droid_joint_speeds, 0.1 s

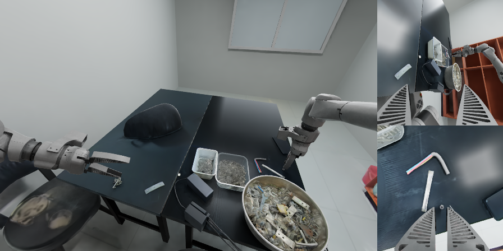R joints 29 -51 -102 -51 22 -32 65, 564 -480 46, 0 0 -100, 82 -57 0, 25. L joints 41 80 14 -86 -79 73 -62, 407 262 218, 13 -87 -48, -17 -50 85, 119. Base. Camera 52 23 669, 81 0 -59, 0 -100 0

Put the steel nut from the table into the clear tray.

[-0.14, 0.16, 0.02, 0.40, 0.00, 0.32, 0.00, 0.82, 0.00, 0.00, 0.00, 0.00, 0.00, 0.00, 0.00, 0.01, 0.000, 0.000, 0.00]
